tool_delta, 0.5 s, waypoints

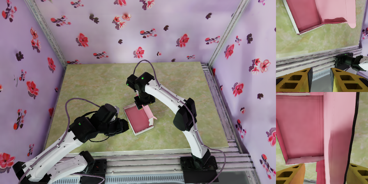R 50 840 457, 9 100 3, 90 -10 42, 50. L -59 753 286, 58 77 26, 78 -62 8, 25. Camera 986, 1 84 55, 100 -1 0

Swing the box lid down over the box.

R502460498518500500505 L500500500500500500501
